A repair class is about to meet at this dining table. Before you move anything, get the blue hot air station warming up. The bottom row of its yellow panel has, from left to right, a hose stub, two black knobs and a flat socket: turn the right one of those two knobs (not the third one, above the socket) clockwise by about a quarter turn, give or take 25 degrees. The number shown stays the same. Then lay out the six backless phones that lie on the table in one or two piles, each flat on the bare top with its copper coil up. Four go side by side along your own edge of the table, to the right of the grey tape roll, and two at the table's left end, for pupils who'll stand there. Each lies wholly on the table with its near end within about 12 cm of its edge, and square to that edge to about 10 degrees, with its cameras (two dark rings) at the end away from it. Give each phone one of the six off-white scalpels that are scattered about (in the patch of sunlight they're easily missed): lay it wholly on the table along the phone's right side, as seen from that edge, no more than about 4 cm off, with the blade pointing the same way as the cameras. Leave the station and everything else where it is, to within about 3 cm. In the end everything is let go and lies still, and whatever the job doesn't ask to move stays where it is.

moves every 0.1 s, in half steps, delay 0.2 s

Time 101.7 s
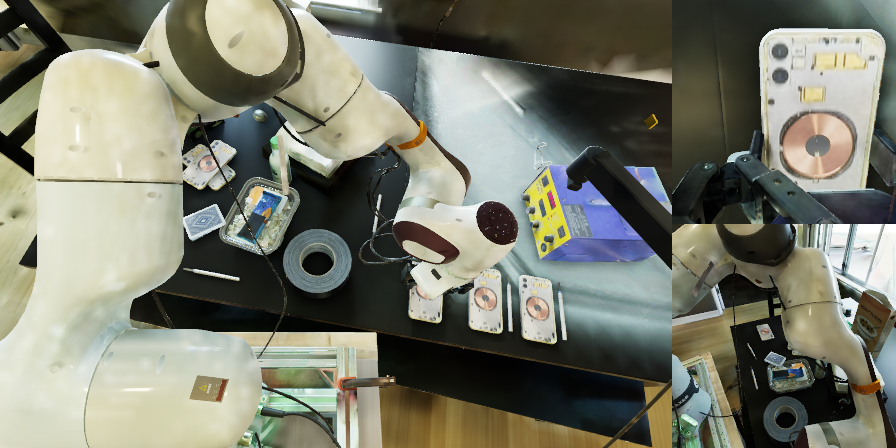C564 R559701307496600501599504483076e470564324

R522510497496500495490
R511506499
R504502501
hold
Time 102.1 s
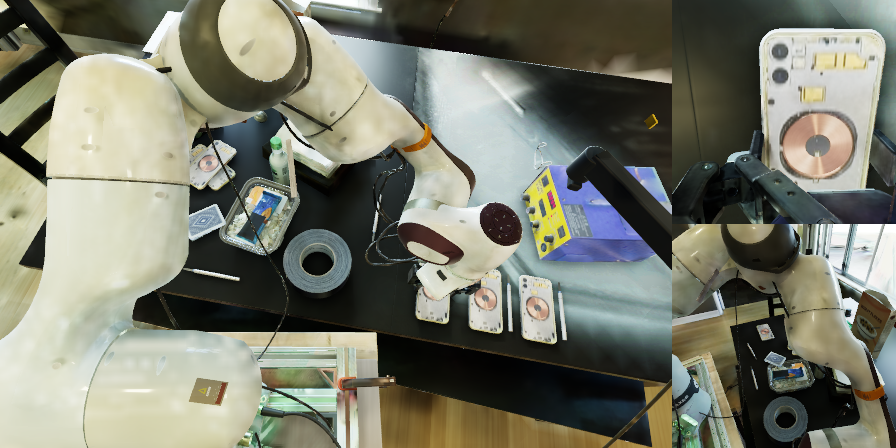C564 R563703306500600500599500483076e471566325

R496496502
R496494502
R494494501
R494494501
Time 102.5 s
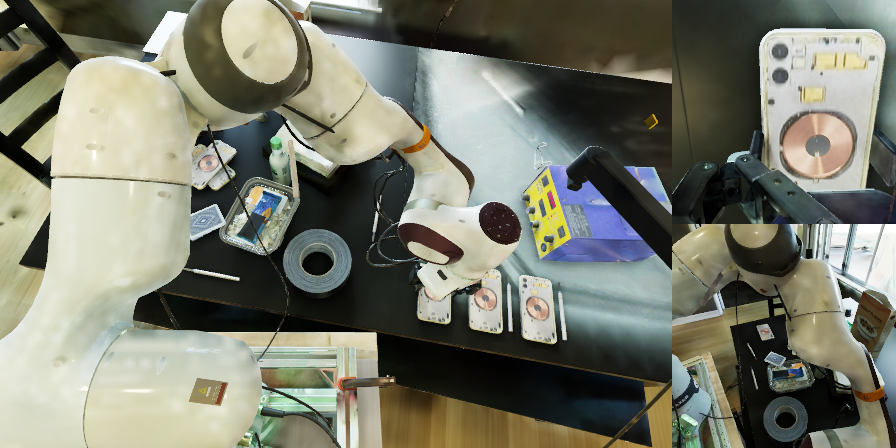C564 R564703306500600499599500484076e471568326

R494494501
R494494501
R494494501
R494494501
R494494501502502501514
R496494499502502501513
R496496499502502501513
R496496499502502501507
R494500501
